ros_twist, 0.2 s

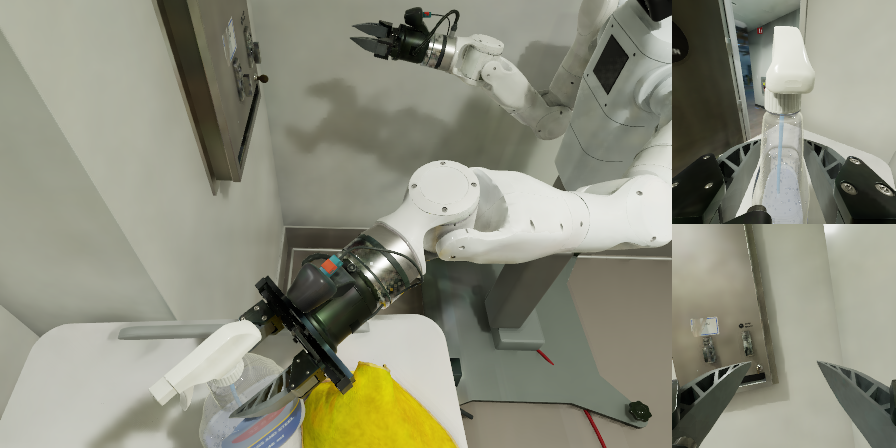R 582 -154 146, 98 -8 16, -5 -99 -16, 79. L 704 681 214, 75 64 -19, 65 -76 -1, 40. Camera 598 825 651, 2 -63 -77, -100 -4 0

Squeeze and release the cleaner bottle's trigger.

right_twist: {linear: {x: 0.000, y: 0.000, z: 0.000}, angular: {x: 0.00, y: 0.00, z: 0.00}}
right_gripper: {position: 0.079}
left_twist: {linear: {x: 0.000, y: 0.001, z: -0.004}, angular: {x: 0.00, y: 0.00, z: 0.00}}
left_gripper: {position: 0.000}
